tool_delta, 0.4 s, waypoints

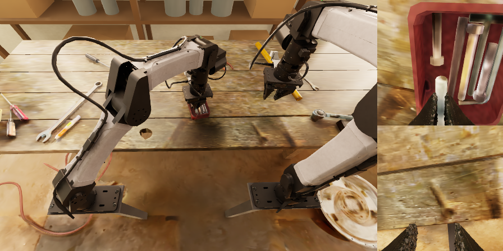R 284 411 381, 0 100 -1, 99 0 -13, 34. L 33 513 418, -4 100 -1, 97 4 23, 8. Camera 556, 1 84 54, 100 -1 0

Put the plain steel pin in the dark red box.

R500500500500500500501 L499498515500500500492
